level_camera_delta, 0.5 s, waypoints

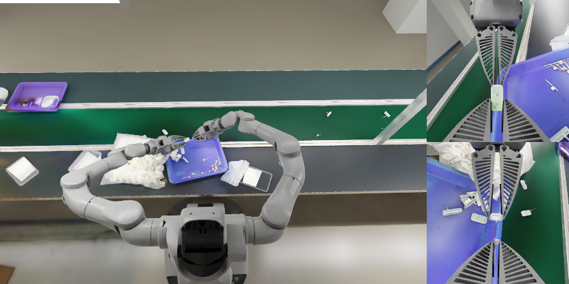R -86 1224 801, -62 77 16, -32 -44 84, 7. L -149 1221 775, 72 48 51, 31 43 -85, 17. Camera 1326, 1 85 53, 100 -1 0

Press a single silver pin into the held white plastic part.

R470481481500500500493 L500500500500500500483
